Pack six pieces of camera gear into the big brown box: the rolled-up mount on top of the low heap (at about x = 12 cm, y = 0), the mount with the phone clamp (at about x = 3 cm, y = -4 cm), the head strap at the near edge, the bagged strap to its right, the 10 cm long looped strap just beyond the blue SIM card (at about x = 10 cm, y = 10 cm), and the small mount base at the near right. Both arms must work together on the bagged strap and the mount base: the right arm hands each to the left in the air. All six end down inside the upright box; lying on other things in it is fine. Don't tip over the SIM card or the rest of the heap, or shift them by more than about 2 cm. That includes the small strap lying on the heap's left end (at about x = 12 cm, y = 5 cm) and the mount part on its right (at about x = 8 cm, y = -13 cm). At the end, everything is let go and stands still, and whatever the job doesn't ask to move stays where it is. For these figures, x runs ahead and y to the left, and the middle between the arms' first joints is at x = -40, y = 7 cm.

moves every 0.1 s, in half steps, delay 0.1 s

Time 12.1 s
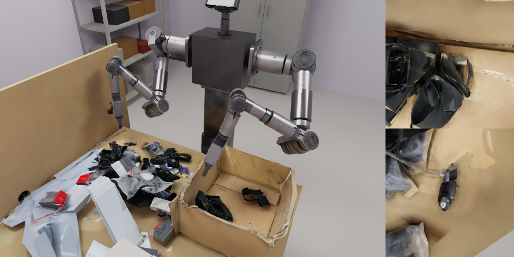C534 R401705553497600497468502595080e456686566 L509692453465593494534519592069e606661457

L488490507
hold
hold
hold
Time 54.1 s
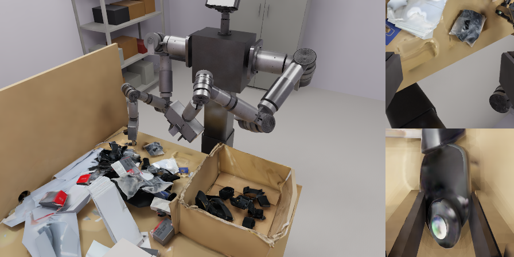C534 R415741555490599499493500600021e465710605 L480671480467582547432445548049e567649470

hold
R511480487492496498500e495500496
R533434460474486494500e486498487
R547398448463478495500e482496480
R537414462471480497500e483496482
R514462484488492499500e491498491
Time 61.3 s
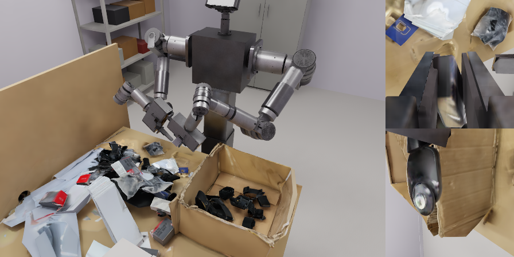C534 R480682495570553452454585525079e460697578 L489688481474586544425453547010e574661472

L769544379479478457500e654536445
L744532402480478458500e641524459
L658516443486488474500e591512479
L564508475494494489500e538504491
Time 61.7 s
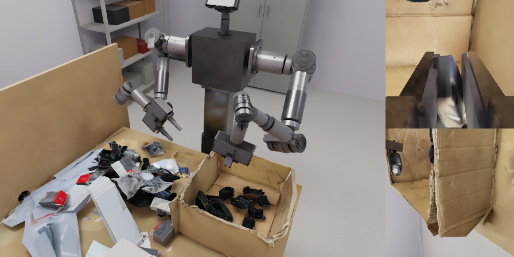C534 R480682495570553452454585525079e460697578 L539696459495596529410484540010e600668462

L513502495
hold
hold
hold
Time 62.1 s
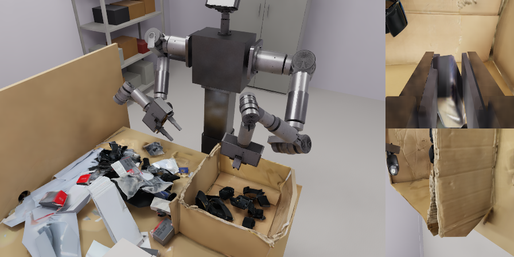C534 R480682495570553452454585525079e460697578 L543696457498596527409487539010e605669462

L502522499496500502500e510512506
L504572500488498504500e535544520
L512624510482500505500e564576539
L521652527481504508500e585592554
L527648542481508510500e595590563
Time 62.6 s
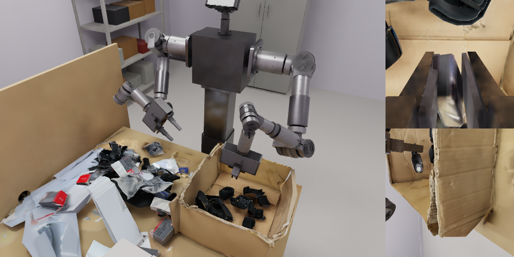C534 R480682495570553452454585525079e460697578 L543713458492598517409486540010e613679467

L529622550485510510500e586574563
L524578541494508506500e557544544
L515534524e523518517
L506506506
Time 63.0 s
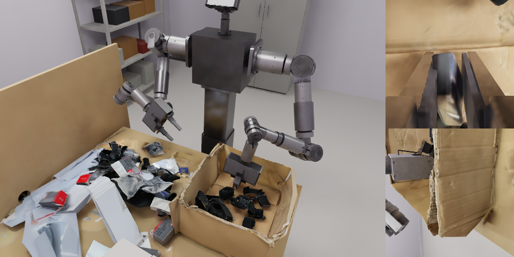C534 R480682495570553452454585525079e460697578 L547734466487599509413484546010e627692477

hold
hold
hold
L500500500500500500540
L499500498500500500540
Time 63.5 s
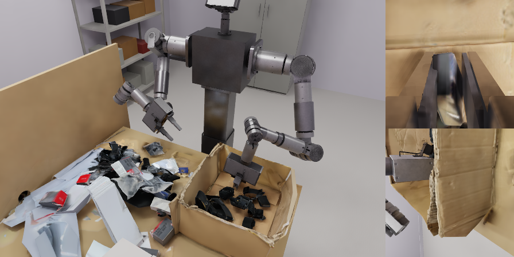C534 R480682495570553452454585525079e460697578 L547734466487599509413484546019e628692477

L500500500500500500540
L500500500500500500519
L500500500500500500505
hold
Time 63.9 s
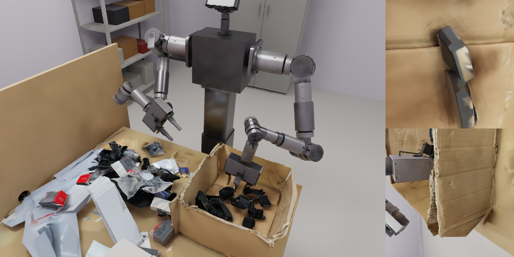C534 R480682495570553452454585525079e460697578 L547734466486599509413484546068e627691477

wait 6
L473460492500496504500e475486486
L417366481505490518500e422454455
L383292481508490528500e386422439
L404318490505496522500e401426451
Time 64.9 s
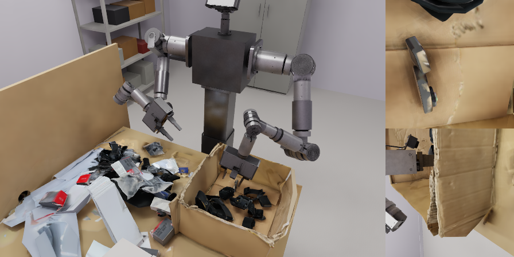C534 R480682495570553452454585525079e460697578 L538717464480597511412477542068e620687473

L453410493499500512500e451460476
L489478497
hold
hold
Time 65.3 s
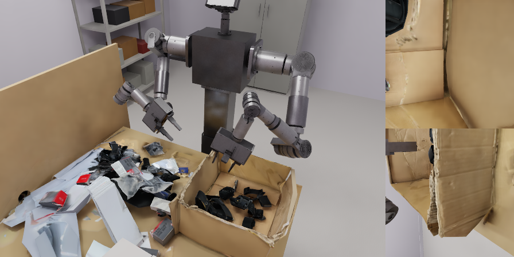C534 R480682495570553452454585525079e460697578 L529700463472595512414470541068e606677467

hold
L468474508502500504500e473486496
L394406531508500514500e411446486
L326326570510504524500e351394484
L309280609511510526500e326356497
L338290625509512520500e345352515
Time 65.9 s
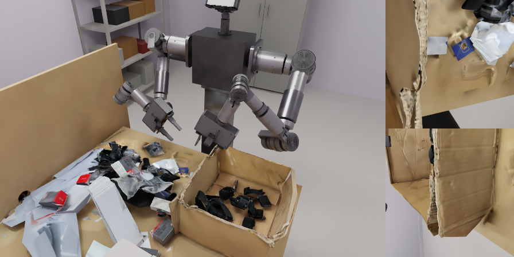C534 R480682495570553452454585525079e460697578 L505676473462591519417458537068e590665465

L398352602503510514500e396394521
L460434548499506507500e456452512
L492486511
hold
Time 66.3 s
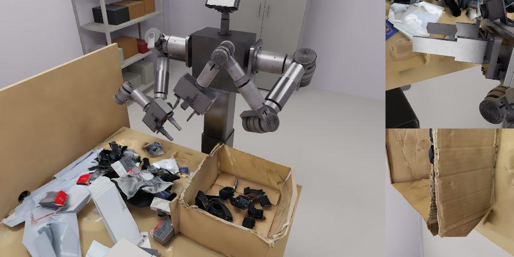C534 R480682495570553452454585525079e460697578 L487651489456586524424450540068e570647467

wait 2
R500502500499500503500e502500499
R496508502498500505500e503500501
R492516502497498511500e504502503
R488524504494496519500e506502503
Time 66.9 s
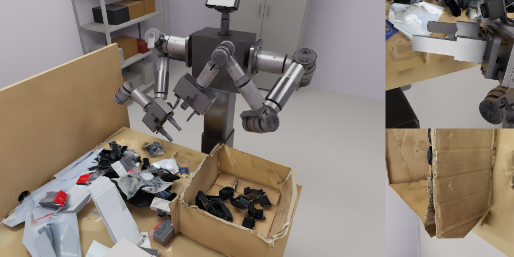C534 R479683495569554451451584524079e460697578 L487651489456586524424450540068e570647467

R484530508493494522500e510502506
R481536510494492526500e513504507
R478540514493492529500e514504509
R473542517492490532500e515504510
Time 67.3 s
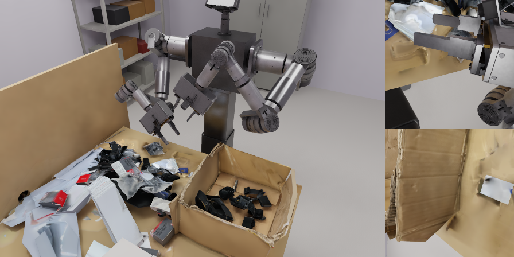C534 R475690497560563451435574516079e462698579 L487651489456586524424450540068e570647467

R468546521496488534500e516504509
R467544527496486536500e516502509
R462544531497484538500e519504510
R462544536499482537500e519504510
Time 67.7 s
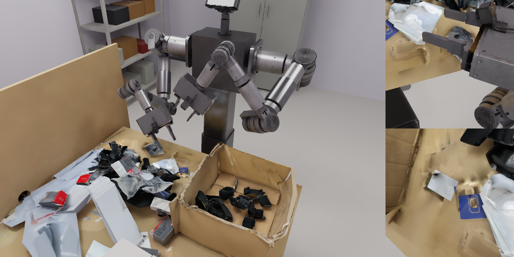C534 R468700502546576454416554505079e466699581 L487651489456586524424450540068e570647467

R460542540503480535500e519504510
R458540545504480534500e519504510
R462534548504480532500e521504514
R463532554507480530500e521504514
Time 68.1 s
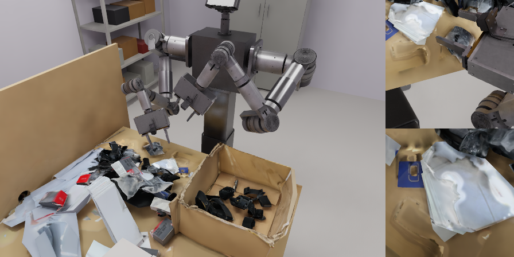C534 R459709511530587462405529491079e469699583 L487651489456586524424450540068e570647467

R466528555510480527500e520502512
R466526555510480524500e517502511
R471522556511480521500e517502511
R475518556512482518500e517502511
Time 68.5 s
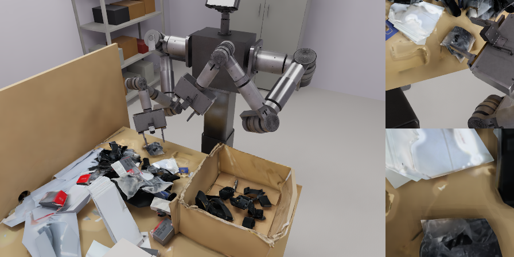C534 R451715523517595472403510476079e473700586 L487651489456586524424450540068e570647467

R480514552510484515500e515502510
R481512549511484512500e514502509
R485510544510486510500e513500507
R490506537509490509500e511500508
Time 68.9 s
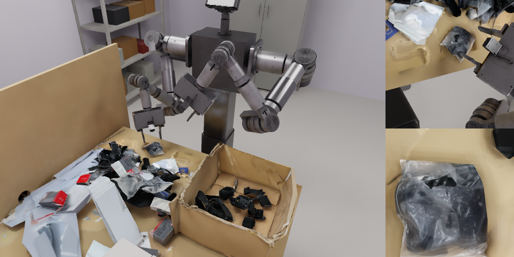C534 R446718534509598482407502464079e476700588 L487651489456586524424450540068e570647467

R492504532507492505500e509500504
R493502522505494504500e506500503
R498502513e504500503
R500500504e501500502
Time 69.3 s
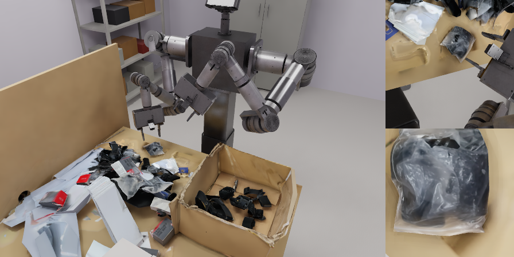C534 R444719540506599487409500459079e478700589 L487651489456586524424450540068e570647467

hold
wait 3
R496508500505498497500e492498493
R484528500517498484500e479490473
R478544498525498471500e464480454
